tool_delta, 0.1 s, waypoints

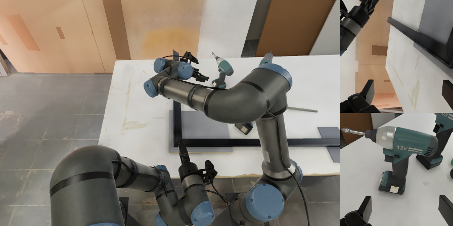R 176 823 831, 77 54 35, 50 -16 -85, 87. L 36 807 379, -18 33 93, 16 94 -30, 88. Camera 997, -1 82 57, 100 2 0

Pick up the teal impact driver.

R500495641485523511501 L500499499500500500500
